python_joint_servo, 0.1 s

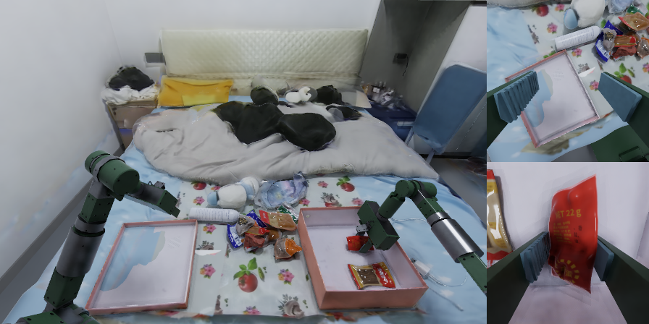R joints 144 -59 -122 -50 54 94 -87, 643 -448 26, -1 18 -98, 100 -1 -1, 46. L joints -120 -94 119 -116 -9 118 -12, 623 229 253, 39 -17 -90, -40 -92 0, 77. Torso joints 505. Base. Camera 136 -3 786, 80 -1 -59, -2 -100 0
right.servo_j([2.508, -1.032, -2.134, -0.878, 0.937, 1.647, -1.526])
right.gripper.move(0.046)
left.servo_j([-2.087, -1.638, 2.080, -2.017, -0.161, 2.052, -0.214])
left.gripper.move(0.077)
torso.move(0.505)
base.move(0.000, 0.000, 0.000)

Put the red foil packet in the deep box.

right.gripper.move(0.078)
left.gripper.move(0.076)
